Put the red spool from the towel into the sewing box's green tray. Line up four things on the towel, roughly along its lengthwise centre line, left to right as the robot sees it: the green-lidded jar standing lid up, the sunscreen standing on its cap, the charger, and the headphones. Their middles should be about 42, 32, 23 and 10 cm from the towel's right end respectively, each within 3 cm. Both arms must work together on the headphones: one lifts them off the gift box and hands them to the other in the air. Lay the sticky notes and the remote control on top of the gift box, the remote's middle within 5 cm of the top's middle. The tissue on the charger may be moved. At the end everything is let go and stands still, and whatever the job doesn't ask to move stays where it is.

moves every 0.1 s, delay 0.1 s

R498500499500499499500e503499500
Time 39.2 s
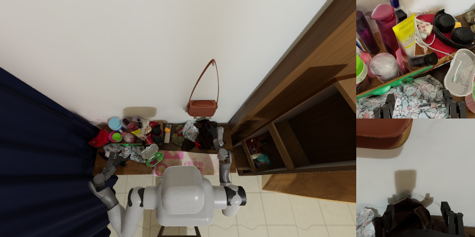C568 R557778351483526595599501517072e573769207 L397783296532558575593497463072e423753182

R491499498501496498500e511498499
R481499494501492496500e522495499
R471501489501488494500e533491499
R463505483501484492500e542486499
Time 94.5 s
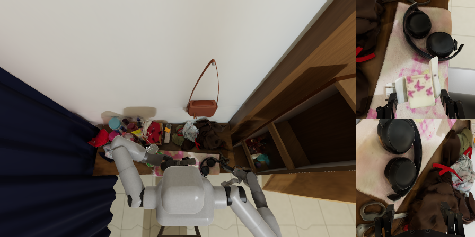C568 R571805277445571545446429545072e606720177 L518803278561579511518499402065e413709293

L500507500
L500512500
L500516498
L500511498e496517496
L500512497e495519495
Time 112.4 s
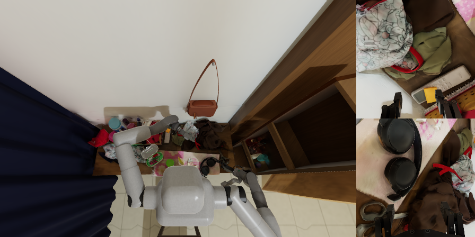C568 R571805277445571545446429545072e606720177 L488799345507599508441510420051e423700297

L457548524498490510500e508537502
L461541515498492509500e507531500
L469531508498494507500e505524499
L483519503498496504500e503515499
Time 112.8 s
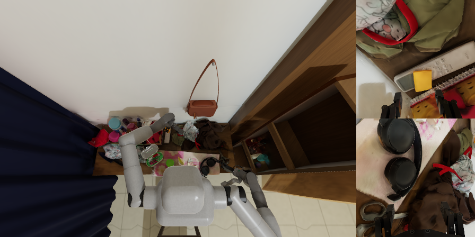C568 R571805277445571545446429545072e606720177 L473813352494600506449502414051e425711298

L494509500e502507500
L501503499
hold
hold
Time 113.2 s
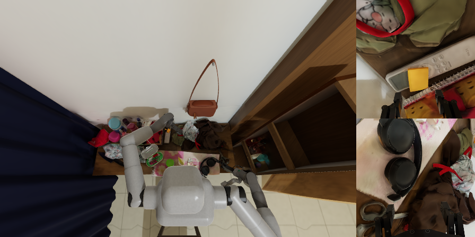C568 R571805277445571545446429545072e606720177 L470817353491599505451500413051e426714298

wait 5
L501501500
L501503499
L501504498
L501504498500501500500
L501504498e504495502
L501504498e504494502
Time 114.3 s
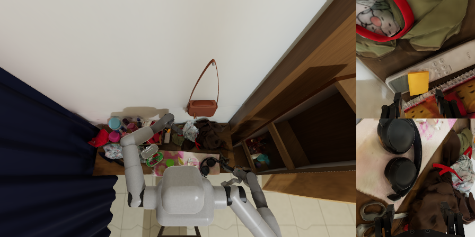C568 R571805277445571545446429545072e606720177 L471819351492600504451500413051e427715298

L500502500
L500501500501501501500
L499502500
L499503500
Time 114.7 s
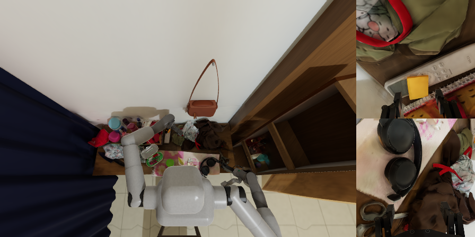C568 R571805277445571545446429545072e606720177 L471820351491599505450500414051e428714298

L499504500
L499505500
L498505500e504497501
L498505500e504496502
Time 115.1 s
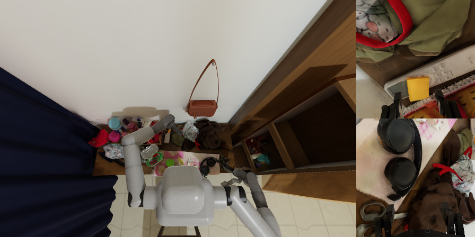C568 R571805277445571545446429545072e606720177 L471822351491600505450500414051e428715298

L497503502
L498502502
L499503501
L499504501
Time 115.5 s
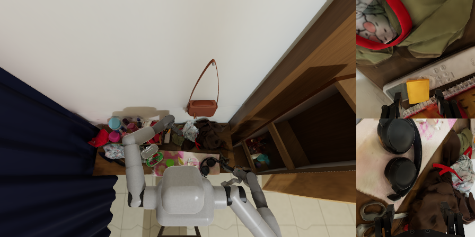C568 R571805277445571545446429545072e606720177 L471822352491599506450500414051e429714299

L498505500
L498505500
L498505500
L499505500
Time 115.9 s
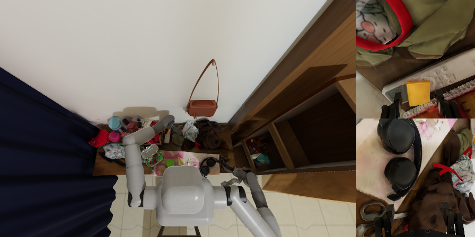C568 R571805277445571545446429545072e606720177 L471824352491599506450500414051e430715299

L499504500
L499504500
L499503500
L499504500
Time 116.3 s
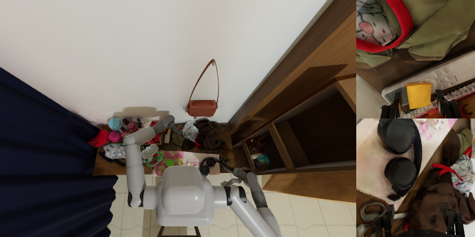C568 R571805277445571545446429545072e606720177 L471825352491599505450500414051e430716299

L499504500
L498504500
L498503500
L499504500
